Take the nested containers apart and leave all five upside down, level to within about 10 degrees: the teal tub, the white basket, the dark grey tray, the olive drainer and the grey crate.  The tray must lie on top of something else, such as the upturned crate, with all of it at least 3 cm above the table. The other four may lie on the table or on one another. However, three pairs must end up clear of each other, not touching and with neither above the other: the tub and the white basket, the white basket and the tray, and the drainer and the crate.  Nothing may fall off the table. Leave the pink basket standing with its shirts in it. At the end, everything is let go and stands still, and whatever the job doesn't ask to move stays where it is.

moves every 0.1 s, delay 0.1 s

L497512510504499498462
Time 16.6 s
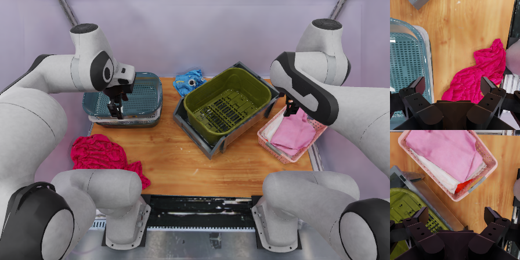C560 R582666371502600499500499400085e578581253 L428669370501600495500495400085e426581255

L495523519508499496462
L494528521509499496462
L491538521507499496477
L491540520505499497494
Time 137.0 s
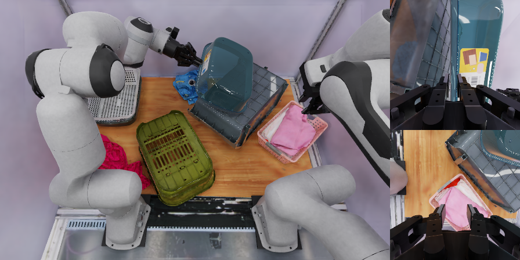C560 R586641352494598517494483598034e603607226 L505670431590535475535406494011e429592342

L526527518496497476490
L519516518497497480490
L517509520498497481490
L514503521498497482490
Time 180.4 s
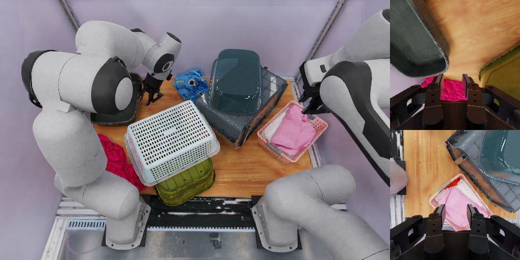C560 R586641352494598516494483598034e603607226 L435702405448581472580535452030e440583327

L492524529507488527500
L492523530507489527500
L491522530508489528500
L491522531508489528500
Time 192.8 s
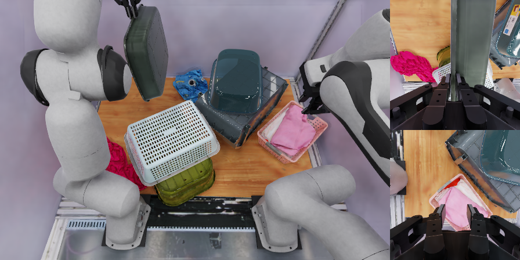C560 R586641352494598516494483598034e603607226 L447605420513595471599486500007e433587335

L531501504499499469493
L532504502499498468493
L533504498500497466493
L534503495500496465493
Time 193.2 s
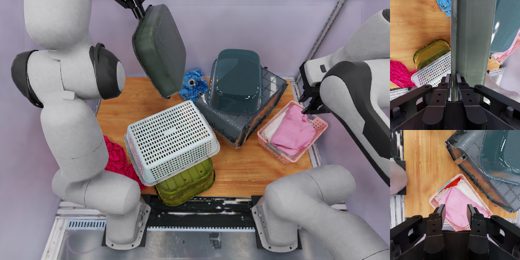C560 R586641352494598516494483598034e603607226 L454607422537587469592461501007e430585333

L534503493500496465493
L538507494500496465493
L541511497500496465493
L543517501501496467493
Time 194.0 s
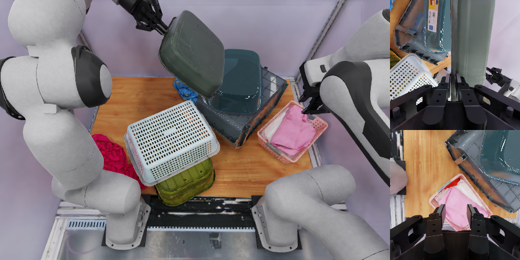C560 R586641352494598516494483598034e603607226 L473622420576556467561421505008e427580324

L536519516503495478493
L529512515503495482493
L529514518502496483493
L530517522503496482493
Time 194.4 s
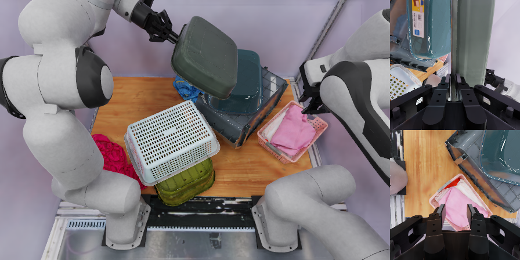C560 R586641352494598516494483598034e603607226 L482630420584545468549413505008e428581324

L533522526503496481493
L528519526502496484493
L529522527502496484493
L530522528502496483493
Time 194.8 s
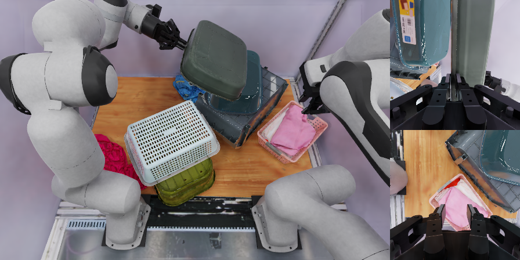C560 R586641352494598516494483598034e603607226 L489638422588535469538408504008e430583328

L533524530502496482493
L528519528502496484493
L529521529502496484493
L529522530502496484493
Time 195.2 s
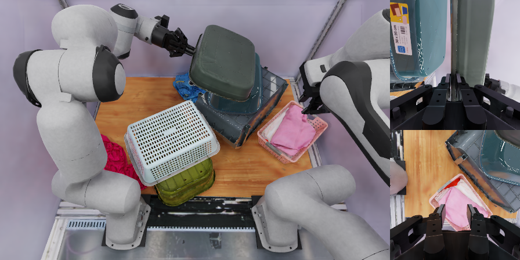C560 R586641352494598516494483598034e603607226 L497647424592525468527404503008e432586334

L531522531502495483493
L526518530502495485493
L524517530502495486493
L521513530502496487493
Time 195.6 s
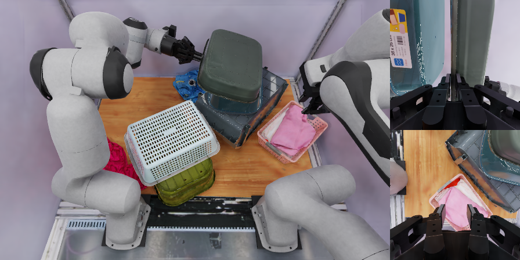C560 R586641352494598516494483598034e603607226 L505656426594515468517401502008e434591340

L518509531502496487493
L516506531502496488493
L514503530502496489493
L511501528501496490493
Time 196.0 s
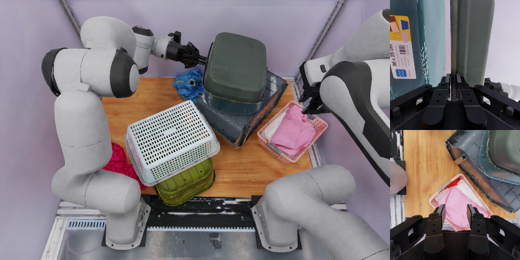C560 R586641352494598516494483598034e603607226 L510661428594510469511401501008e436595345

L509498527501496490493
L508497526501496490493
L508497526501496490493
L508497526501496490493
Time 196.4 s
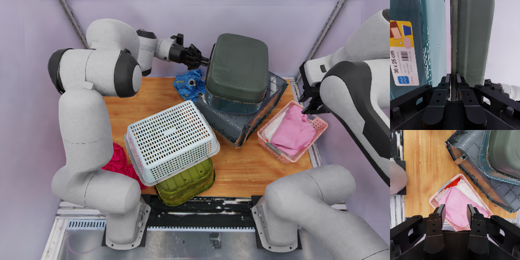C560 R586641352494598516494483598034e603607226 L512664429595508469508400501008e437597347

L506496525501496491493
L504494524500496491493
L502492524500496492493
L501491523500496492493
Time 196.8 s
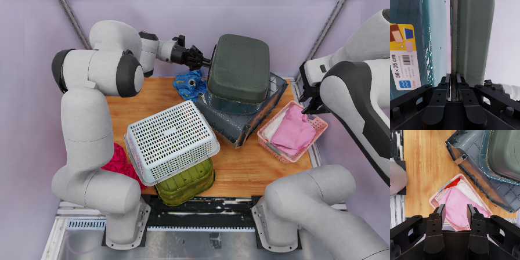C560 R586641352494598516494483598034e603607226 L513665429595506469507400500008e437599349

L501490523501496492493
L501490523501496492493
L500491520500497493493
L500494514500498495493
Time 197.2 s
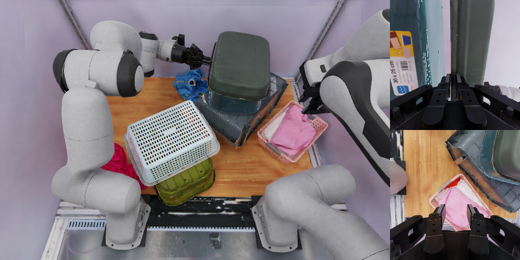C560 R586641352494598516494483598034e603607226 L513664432596503471503400500008e437600350

L500497508
L501498503
L501498499
L501498498
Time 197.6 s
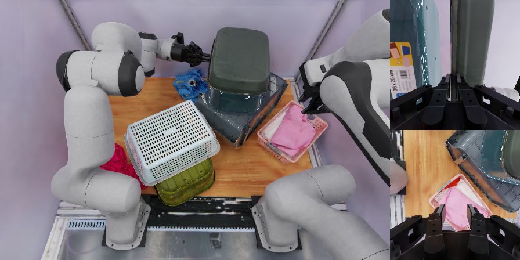C560 R586641352494598516494483598034e603607226 L513663435596499472499400500008e436602352

L501498497
L500499498
L500499498
L500499498
L500499498
L500499498
L500499498
L499508498
L499517497
L498525497
L498533498499500501493
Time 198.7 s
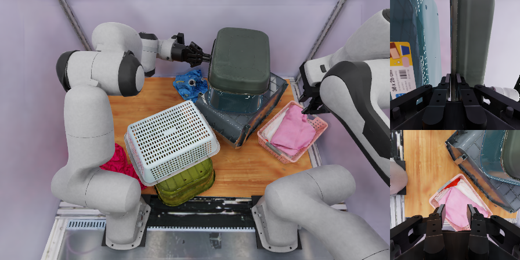C560 R586641352494598516494483598034e603607226 L513664435596499472499400501008e436603352

L499538500
L499541502
L499540503
L499536504
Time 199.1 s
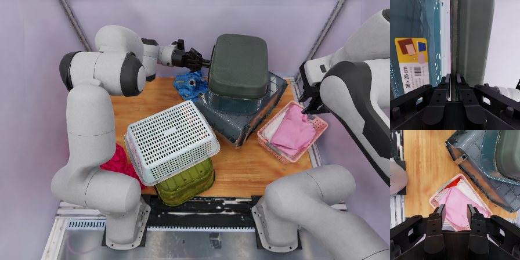C560 R586641352494598516494483598034e603607226 L513673434596499472499400502008e437605354

L499531504
L500522505
L500518506
L500517506
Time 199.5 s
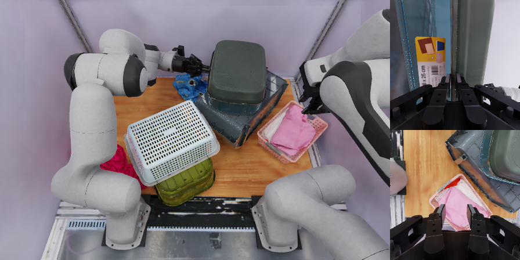C560 R586641352494598516494483598034e603607226 L513678433596499472499400502008e437608356

L500518506
L500520506
L500521506
L500521506
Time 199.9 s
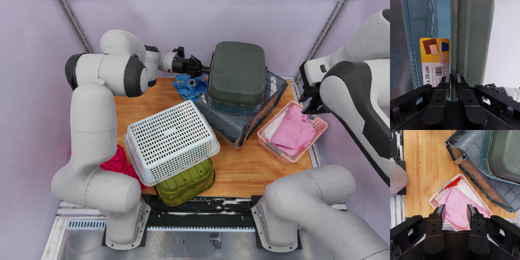C560 R586641352494598516494483598034e603607226 L513680433596499473499400502008e437609357

L500518506
L500515506
L500512505
L500510505
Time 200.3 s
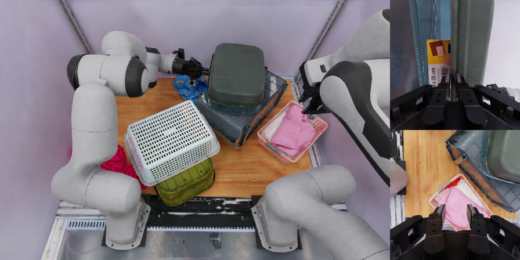C560 R586641352494598516494483598034e603607226 L513683434596499473499400502008e437610358

L500509504
L500507503
L499505501
L498503500
